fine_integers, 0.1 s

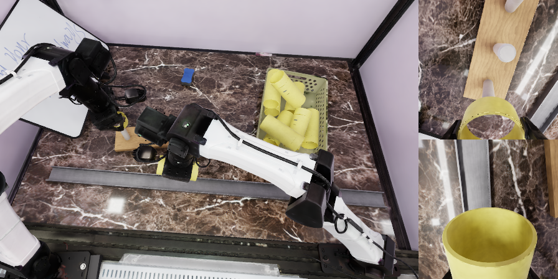R 231 74 109, 7 19 -98, 99 -14 4, 52. L 372 249 126, 5 -16 -99, -92 -39 2, 51. Camera 0 5 724, 45 -3 -89, -2 -100 2
23139,7432,10877,-22902,-19878,-2625,5218,37185,24925,12586,25232,-16724,2022,5078

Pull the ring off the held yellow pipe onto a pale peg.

22217,6980,8096,-22843,-20753,-1684,1141,37184,24925,12586,25261,-16702,2022,1076
